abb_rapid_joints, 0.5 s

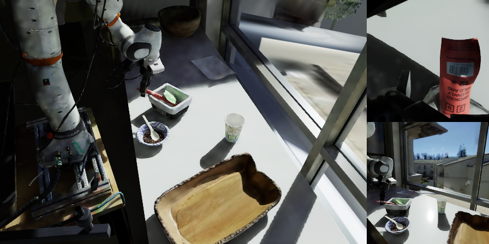R joints 3 10 20 -147 11 150 47, 374 186 96, -16 11 -98, 57 82 0, 88. Camera 104 -851 895, 30 65 -69, 90 -43 -1
MoveAbsJ [2.5,9.5,19.9,-147.4,11.1,150.1,46.7], vmax, fine, tool0;
g_MoveTo 87.8;

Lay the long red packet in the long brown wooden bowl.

g_MoveTo 43.9;
